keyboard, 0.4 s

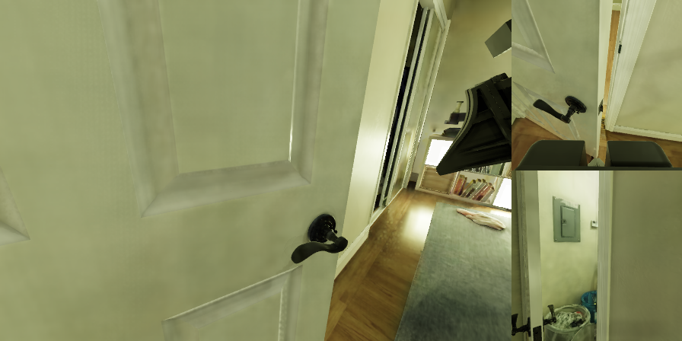R 284 89 280, -65 55 52, 62 -1 79, 0. Camera 315, 0 31 95, 100 0 0

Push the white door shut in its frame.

> a51 f4 w3 i6 q1 j8
